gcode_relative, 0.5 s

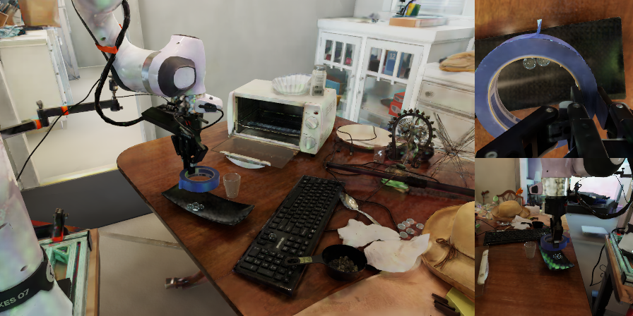R 359 296 105, -8 -2 -100, -43 90 1, 17. Camera 226 -481 542, 30 84 -46, 94 -34 -1

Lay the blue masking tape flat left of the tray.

G91 G1 X4.7 Y61.8 Z-1.7 A0.6 B-1.7 C-0.2 S0.0
